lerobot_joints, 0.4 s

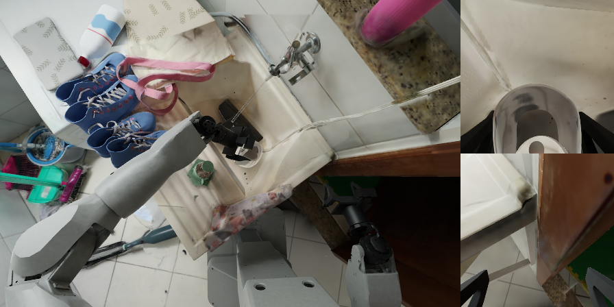R joints 39 -3 -4 138 -5 -48 -1, 360 -254 273, 78 -3 -62, -2 -100 2, 89. L joints 55 45 -86 -86 33 -5 58, 499 41 224, -29 -76 -58, -94 35 0, 74. Camera 410 147 933, 11 -5 -99, -3 -100 4
{"right_j1.pos": 38.7, "right_j2.pos": -3.4, "right_j3.pos": -4.3, "right_j4.pos": 137.6, "right_j5.pos": -5.1, "right_j6.pos": -47.5, "right_j7.pos": -1.1, "right_grip.pos": 99, "left_j1.pos": 55.2, "left_j2.pos": 44.8, "left_j3.pos": -85.6, "left_j4.pos": -85.8, "left_j5.pos": 33.3, "left_j6.pos": -4.9, "left_j7.pos": 58.2, "left_grip.pos": 82}

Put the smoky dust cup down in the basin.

{"right_j1.pos": 38.7, "right_j2.pos": -3.4, "right_j3.pos": -4.3, "right_j4.pos": 137.6, "right_j5.pos": -5.1, "right_j6.pos": -47.5, "right_j7.pos": -1.1, "right_grip.pos": 99, "left_j1.pos": 55.1, "left_j2.pos": 44.8, "left_j3.pos": -85.6, "left_j4.pos": -85.7, "left_j5.pos": 33.2, "left_j6.pos": -4.9, "left_j7.pos": 57.9, "left_grip.pos": 100}
